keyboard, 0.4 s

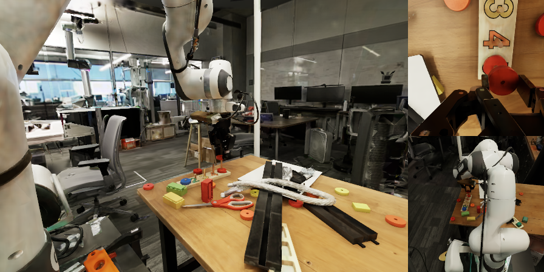R 61 238 755, -1 100 0, -57 0 82, 36. Camera 319, -1 21 98, 100 3 0

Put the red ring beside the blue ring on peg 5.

> f5 x35
